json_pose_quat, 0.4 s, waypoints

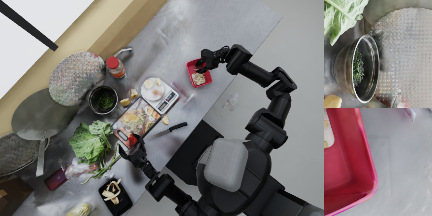R 423 -423 51, 38 32 -87, 64 -77 -1, 33. L 483 217 144, 95 -16 -26, -17 -99 0, 92. Camera 341 45 1191, 8 -10 -99, -77 -63 0
{"right": {"position": [0.423, -0.423, 0.051], "rotation": [0.089, -0.910, -0.326, -0.240], "gripper": 0.033}, "left": {"position": [0.483, 0.217, 0.144], "rotation": [0.051, 0.790, -0.066, 0.608], "gripper": 0.092}}

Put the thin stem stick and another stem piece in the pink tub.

{"right": {"position": [0.429, -0.383, 0.098], "rotation": [0.083, -0.915, -0.310, -0.243], "gripper": 0.050}}
